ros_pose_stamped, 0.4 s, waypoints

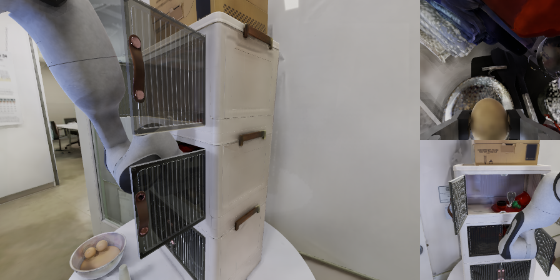R 551 -51 333, 53 -15 -83, 32 -87 36, 35. Camera 82 -322 629, 90 40 -20, 41 -91 1
pose: {position: {x: 0.5509, y: -0.0510, z: 0.3333}, orientation: {x: 0.934, y: 0.209, z: 0.253, w: 0.138}}
gripper: {position: 0.0350}

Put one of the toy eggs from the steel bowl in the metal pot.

pose: {position: {x: 0.5573, y: -0.0543, z: 0.3267}, orientation: {x: 0.932, y: 0.228, z: 0.243, w: 0.141}}
gripper: {position: 0.0197}
